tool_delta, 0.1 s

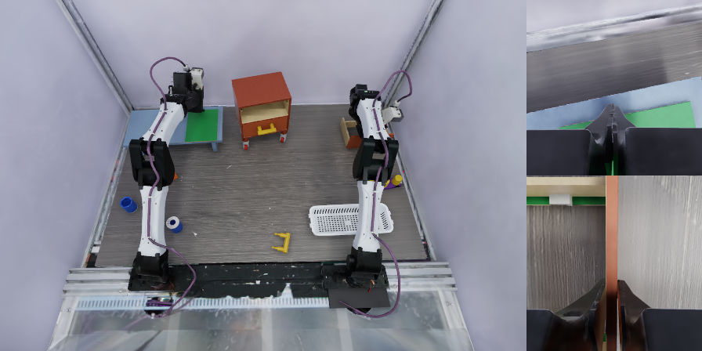R 413 872 682, 67 74 4, 7 0 -100, 8. L -265 822 813, 11 63 77, 99 1 -15, 0. Camera 929, -1 86 51, 100 1 0

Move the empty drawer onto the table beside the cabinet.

R500500500500500500492 L518546491492505505500
